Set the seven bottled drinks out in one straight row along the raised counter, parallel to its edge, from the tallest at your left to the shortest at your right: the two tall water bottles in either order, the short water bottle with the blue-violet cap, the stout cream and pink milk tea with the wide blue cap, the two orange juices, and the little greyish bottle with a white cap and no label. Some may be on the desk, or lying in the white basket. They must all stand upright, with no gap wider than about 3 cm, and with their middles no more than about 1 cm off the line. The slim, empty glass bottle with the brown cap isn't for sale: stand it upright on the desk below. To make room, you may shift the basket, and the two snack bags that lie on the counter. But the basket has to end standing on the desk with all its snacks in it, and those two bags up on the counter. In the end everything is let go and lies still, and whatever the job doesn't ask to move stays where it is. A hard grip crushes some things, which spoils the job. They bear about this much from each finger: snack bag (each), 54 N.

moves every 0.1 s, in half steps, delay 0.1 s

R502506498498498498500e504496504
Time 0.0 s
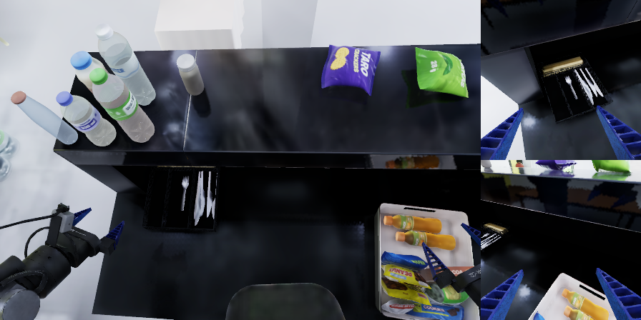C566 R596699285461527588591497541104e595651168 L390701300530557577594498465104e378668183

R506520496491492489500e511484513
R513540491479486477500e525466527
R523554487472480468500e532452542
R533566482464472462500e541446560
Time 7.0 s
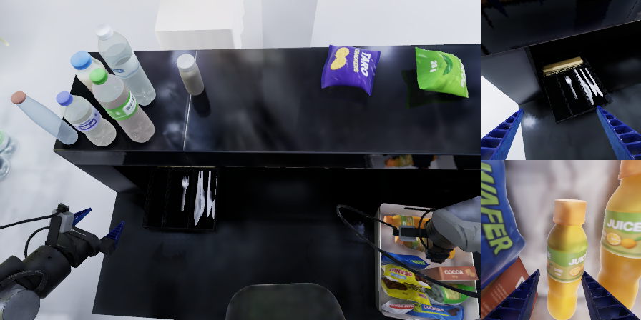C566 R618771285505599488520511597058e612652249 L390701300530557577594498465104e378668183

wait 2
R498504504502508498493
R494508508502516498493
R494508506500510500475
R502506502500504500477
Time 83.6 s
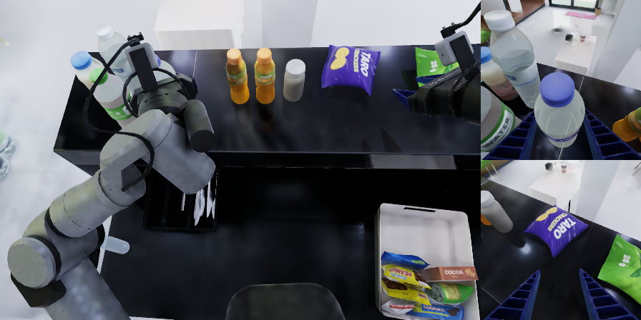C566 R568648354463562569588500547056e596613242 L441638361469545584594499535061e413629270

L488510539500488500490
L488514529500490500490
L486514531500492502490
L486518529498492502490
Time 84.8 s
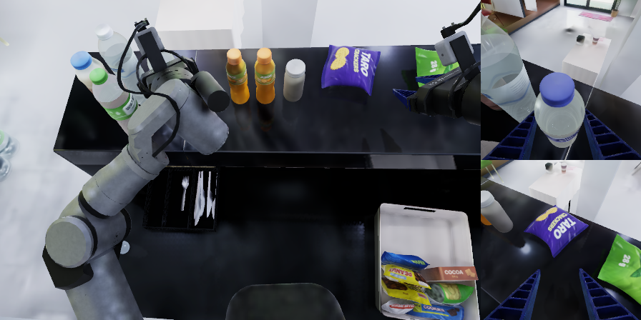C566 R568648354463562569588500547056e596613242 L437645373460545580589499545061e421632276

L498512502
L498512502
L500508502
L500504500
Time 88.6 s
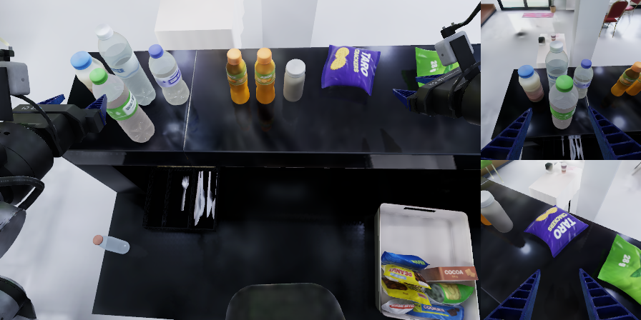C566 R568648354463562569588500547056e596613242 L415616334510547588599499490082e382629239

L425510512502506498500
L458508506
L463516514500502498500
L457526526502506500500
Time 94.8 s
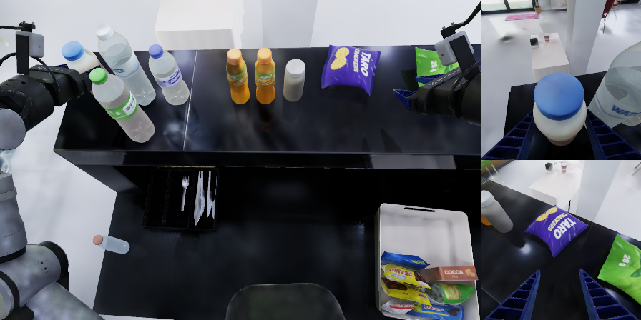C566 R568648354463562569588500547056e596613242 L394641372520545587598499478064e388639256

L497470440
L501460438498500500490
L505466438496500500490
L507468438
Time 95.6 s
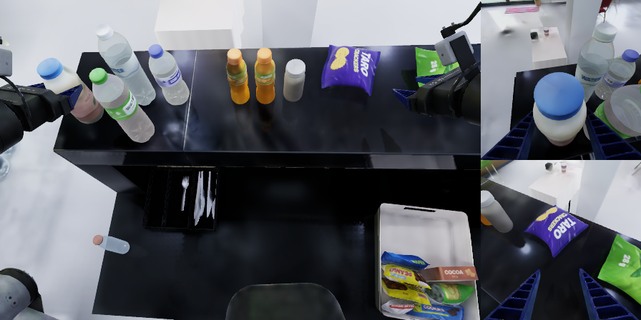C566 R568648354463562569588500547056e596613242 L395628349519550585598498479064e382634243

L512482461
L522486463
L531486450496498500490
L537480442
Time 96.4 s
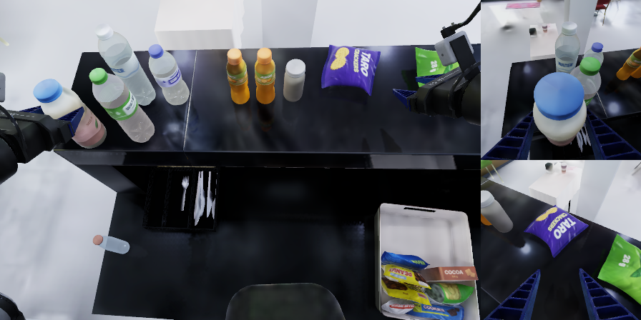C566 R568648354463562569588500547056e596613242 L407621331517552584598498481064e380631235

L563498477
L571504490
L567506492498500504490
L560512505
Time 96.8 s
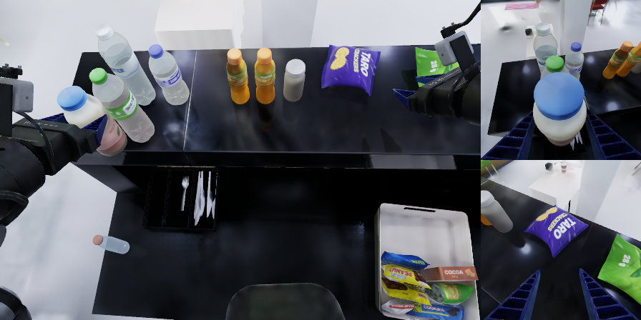C566 R568648354463562569588500547056e596613242 L420621327516553584598500481064e381630239

L565516520500500502490
L569520524
L541514514
L535516522502500502490
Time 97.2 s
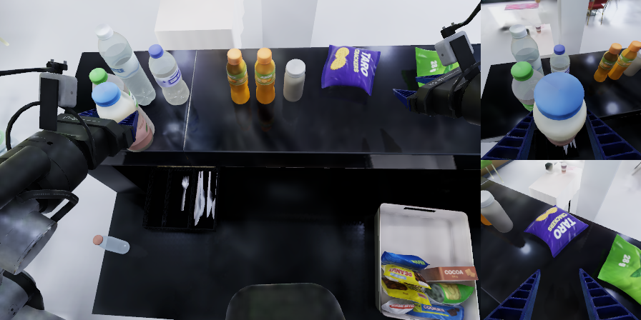C566 R568648354463562569588500547056e596613242 L432623330516552584598501481064e385630246

L544520536
L560528539500500500490
L537518526
L532520530500498502490
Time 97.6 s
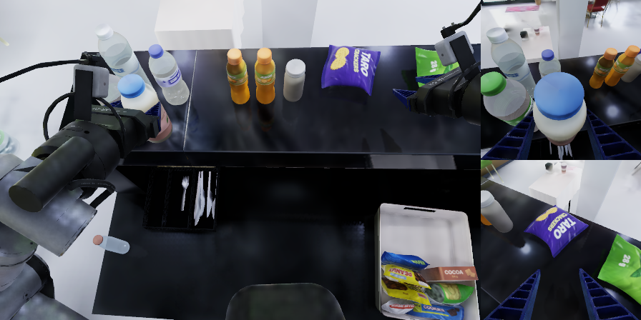C566 R568648354463562569588500547056e596613242 L441626337515551585598500482064e390630253

L538522546502496502490
L549530551502498500490
L528520532
L524522533500496500490
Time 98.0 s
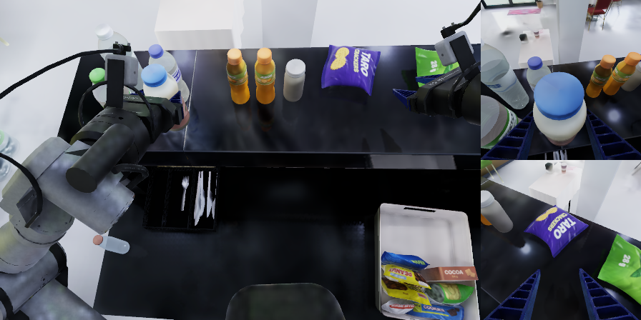C566 R568648354463562569588500547056e596613242 L448630345514549586599501484064e395631260

L527526552500492500490
L537534558500494502490
L522522537
L518524537500496500490
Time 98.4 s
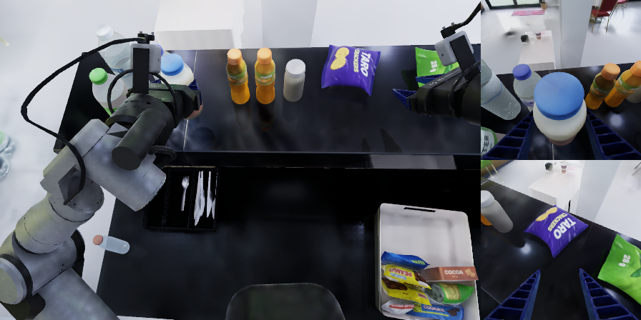C566 R568648354463562569588500547056e596613242 L454634354510548587599501488064e401633266

L521528553502494500490
L527538558502494500490
L514528537
L510528531500496500490
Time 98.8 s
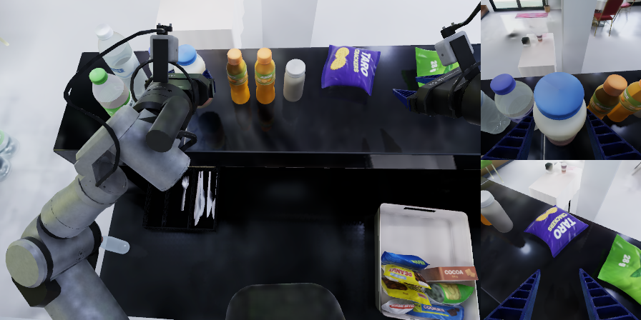C566 R568648354463562569588500547056e596613242 L458639364508546588600500491064e406635270

L510528535500494500490
L512534531
L507526526500496502490
L503520518
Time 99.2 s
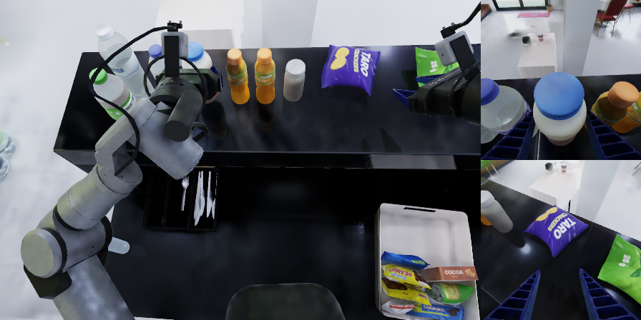C566 R568648354463562569588500547056e596613242 L460643370505545589600500494064e410637273

L503522510
L502522506
L502522504
L504518502
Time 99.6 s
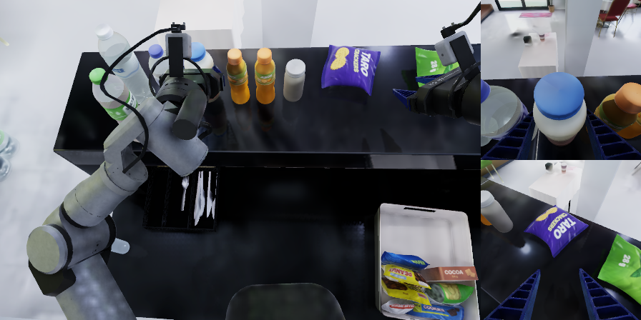C566 R568648354463562569588500547056e596613242 L460646371505545589600500495064e410638274

L502516502e502516506
L502516504e504516506
L504516502
L504514502
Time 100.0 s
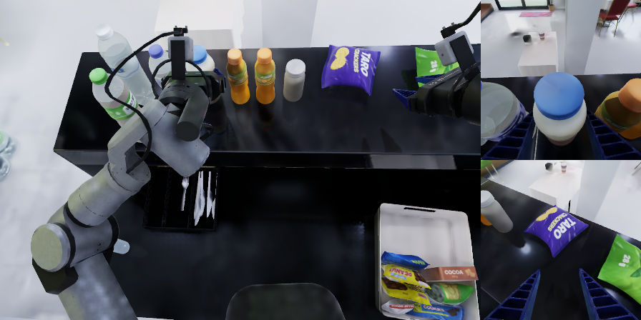C566 R568648354463562569588500547056e596613242 L460648372504545589600500495064e410640274

L504510502
L502508502
L502506500
L500506500
L500506500
L500506500
L500504500
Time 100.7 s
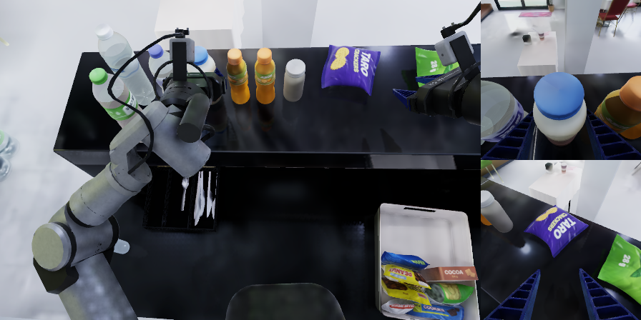C566 R568648354463562569588500547056e596613242 L461649372504545589600500495064e410641275

hold
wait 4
L500500500500498500514
L500500500500498500512
L502502500500500500508
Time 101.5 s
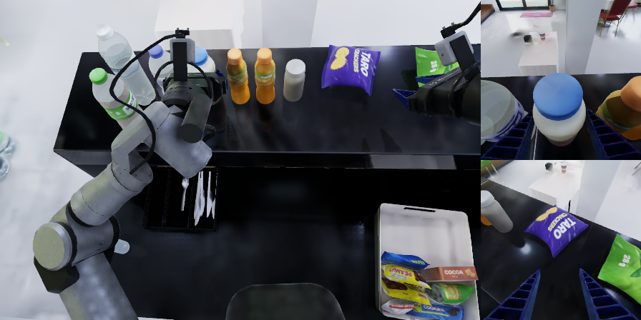C566 R568648354463562569588500547056e596613242 L461649372504545589600501495074e410641275

L500506500
L500506500
hold
L499494486
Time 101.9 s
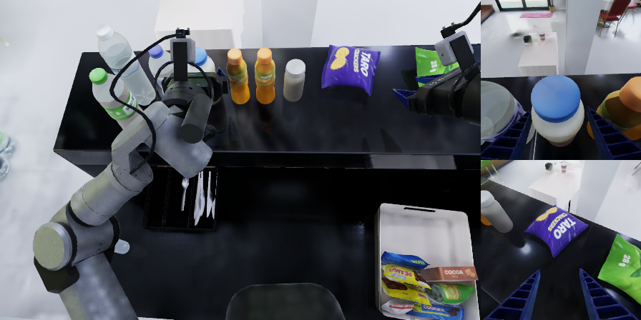C566 R568648354463562569588500547056e596613242 L461649372504545589600501495075e410640274

L498484470
L492468456
L491460445502502498500
L481464443504508498500
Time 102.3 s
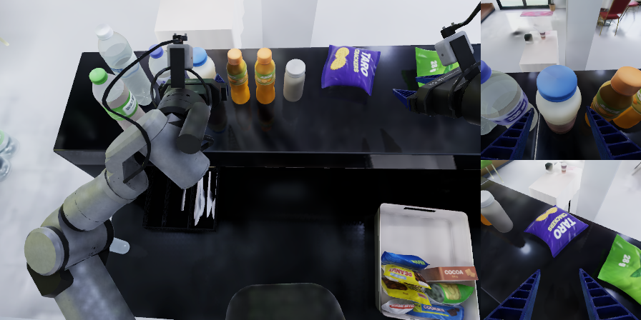C566 R568648354463562569588500547056e596613242 L460645363504546589600500495075e406639271

L469470442506512498500
L465476446506510500500
L465478444506510500505
L465480444506512500505
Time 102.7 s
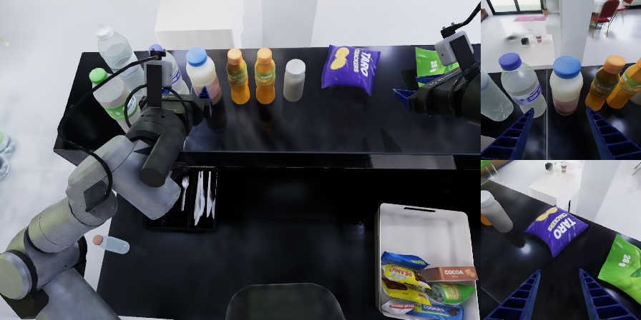C566 R568648354463562569588500547056e596613242 L453640351512542590599500487077e395638263

L459482444506512500500e441510441
L476488467504508500500e466510464
L476488467504506500509
L469486448506508500509
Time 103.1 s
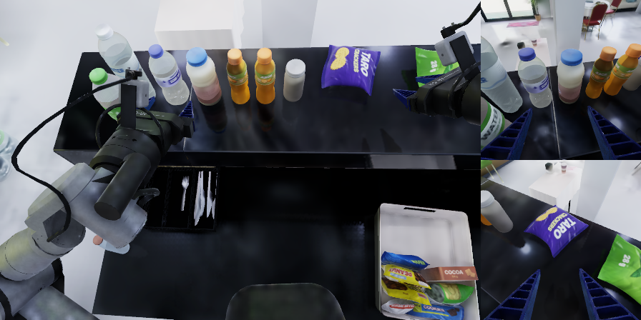C566 R568648354463562569588500547056e596613242 L448638342519540590598500480083e385638252

L457480442508508500505
L476490467
L469488472504502500511
L456486460504504500511
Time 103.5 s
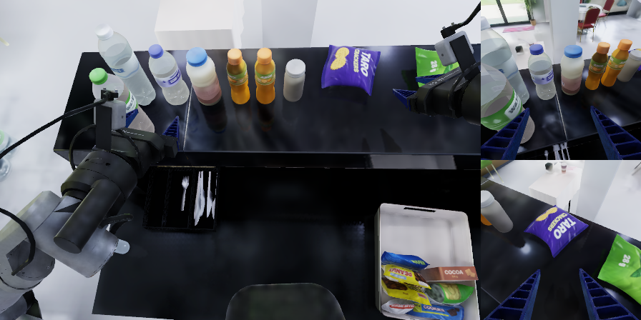C566 R568648354463562569588500547056e596613242 L442636333523537590597501475091e379635236

L452482461506500500506
L445488477506498500506
L435492486506498500505
L432496492506496498500e525458401
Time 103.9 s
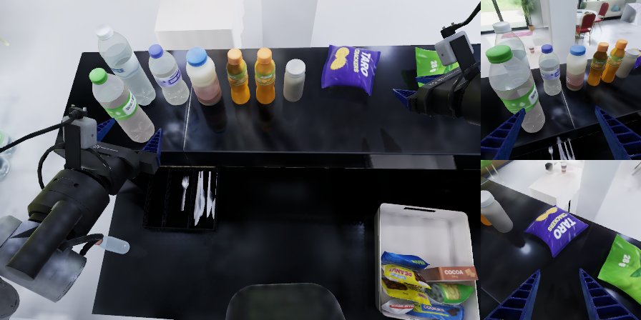C566 R568648354463562569588500547056e596613242 L431632327525533591596502474101e378628215

L444498497506494496500e520474433
L452500499504494498500
L464500498504496498500
L470496500504496498500
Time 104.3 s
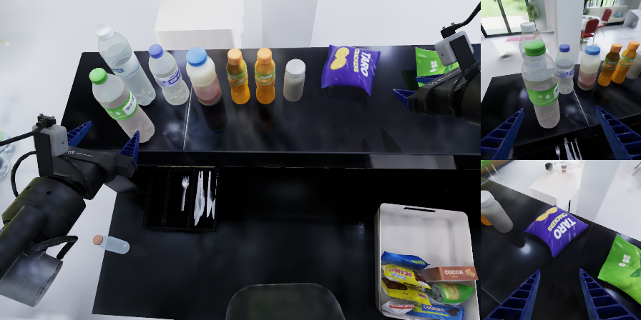C566 R568648354463562569588500547056e596613242 L421632327522528593597500477101e381624203

L476498499
L480496499502498498500
L482494501
L486496499502498500500
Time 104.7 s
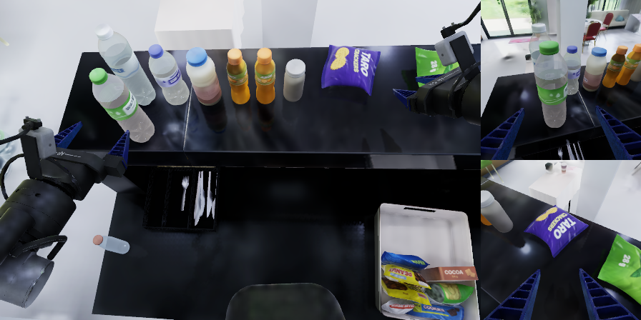C566 R568648354463562569588500547056e596613242 L417632327522528594597500477101e381624201

L486496499
L488496499504498500500
L488496499
L490498499
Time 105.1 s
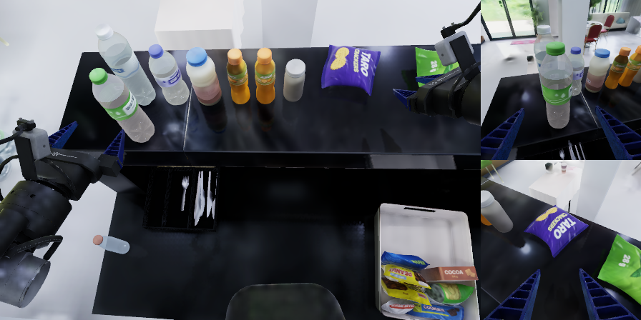C566 R568648354463562569588500547056e596613242 L415632327521526594598500478101e381624200

L492498500
L496496500
L498496498
L498496498
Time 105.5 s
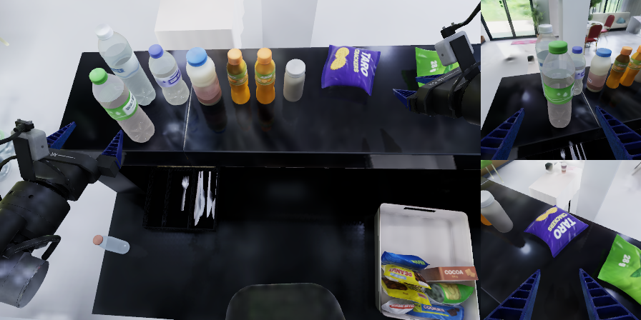C566 R568648354463562569588500547056e596613242 L414632327521526594598500478101e381625201

L498496500
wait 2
L503502514
L506506530
L511516547
L513518557
L515518559
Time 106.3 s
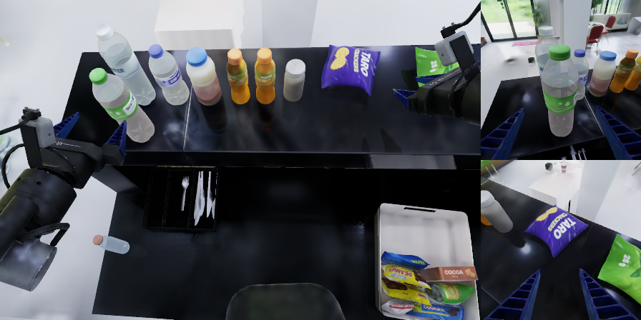C566 R568648354463562569588500547056e596613242 L416634336520525595598501479101e379626209

L515516555
L512514545
L510512537
L507506526500502498479
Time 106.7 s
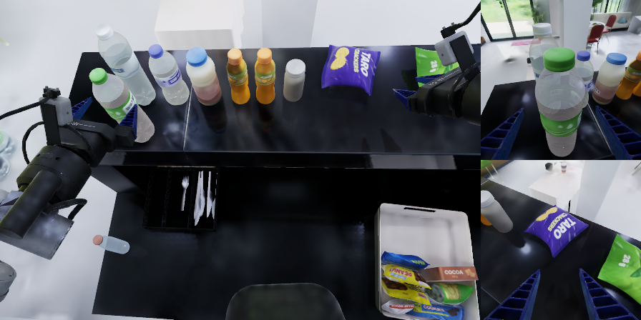C566 R568648354463562569588500547056e596613242 L418637346520526594598501479101e376632221

L505504516500502498479
L503502510500500498460
L504502506500500500467
L502500502500500500481
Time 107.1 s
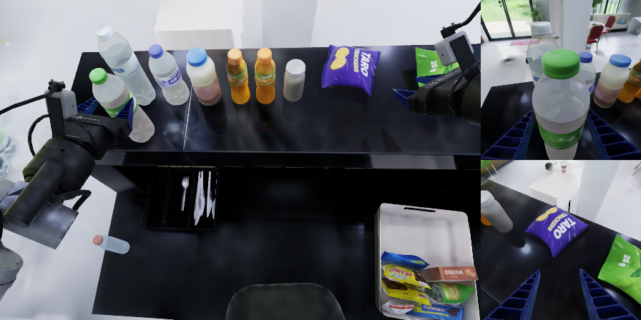C566 R568648354463562569588500547056e596613242 L419637348521526594598500478063e376634225

L502500502500500500487
L502490500500500500487
L500482500500500500487
L502462500
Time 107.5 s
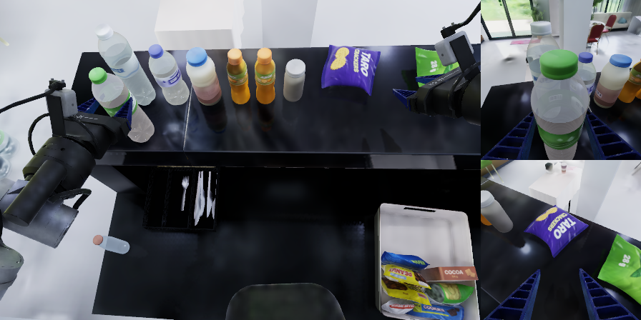C566 R568648354463562569588500547056e596613242 L419637348521527594598499479063e376635227

L504442502
L504450500506502498490
L504474500
L502490500
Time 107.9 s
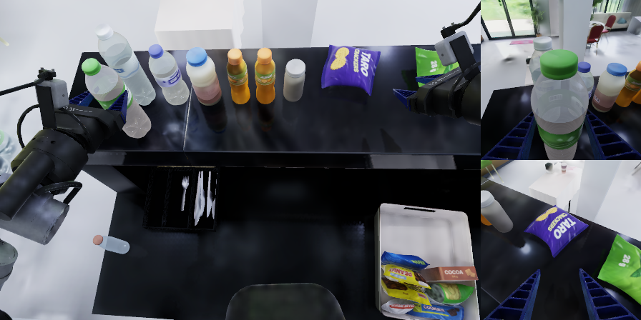C566 R568648354463562569588500547056e596613242 L419631348521527594598499478063e376636229

L500490500
L500490500
L500490500
L500490500
L500492500
L500496500
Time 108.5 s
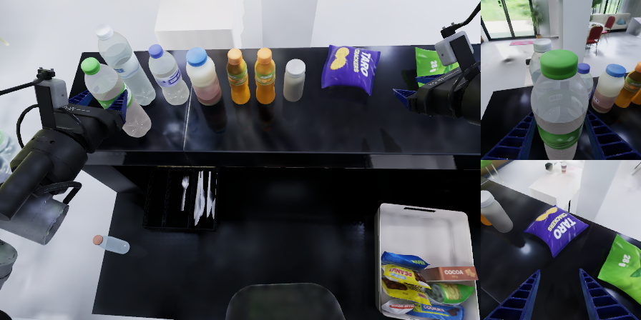C566 R568648354463562569588500547056e596613242 L419630348521526594598499478063e376636229

hold
hold
L483502509500498500490
L469506516500496500490
L452510527498494500490
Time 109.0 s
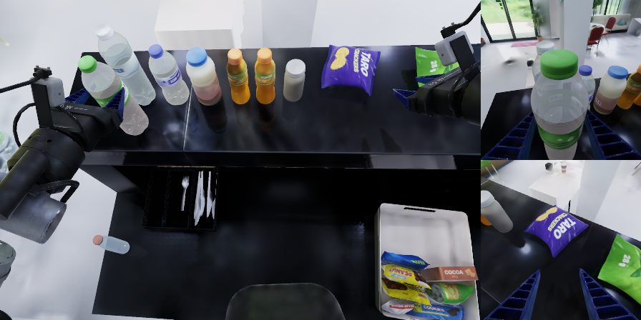C566 R568648354463562569588500547056e596613242 L416629350520525595598500480063e376636230

L444512537498494500490
L448510533498494498490
L452508537
L453506546
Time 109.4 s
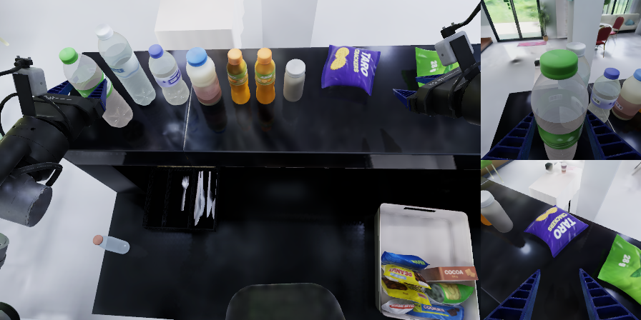C566 R568648354463562569588500547056e596613242 L405630357517525595598501483063e376639235

L449506549
L465502554
L479500555498504498490
L489498545500506498490
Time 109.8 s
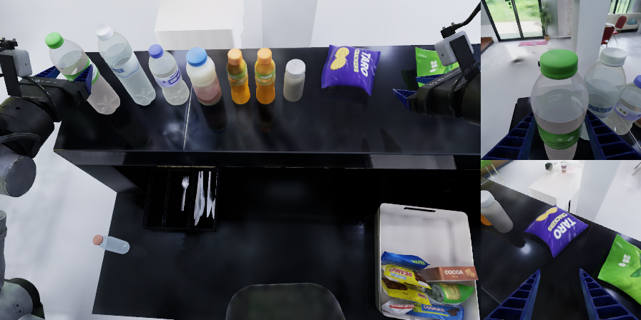C566 R568648354463562569588500547056e596613242 L397631368518526595598502481063e379643244

L494504536500504496490
L502512530
L507514524498504498490
L505516512e509514517
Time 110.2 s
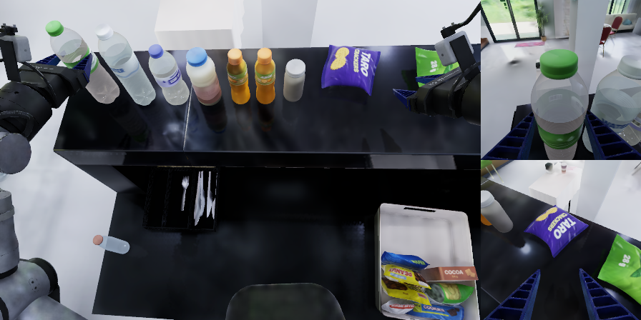C566 R568648354463562569588500547056e596613242 L395632374520525595598501479063e382645251

L506518504
L508518502
L508514502
L508512502
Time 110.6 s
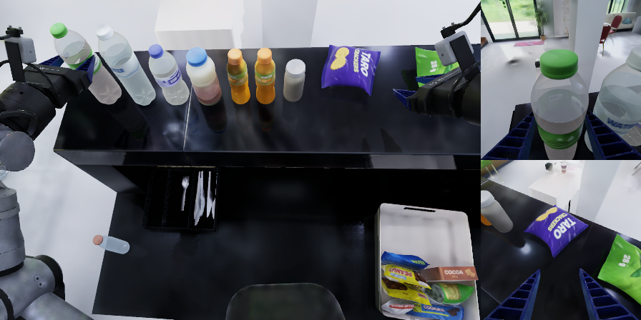C566 R568648354463562569588500547056e596613242 L395635375520526595598501479063e383647253

L508510500
L506510500
L504508500
L504504500
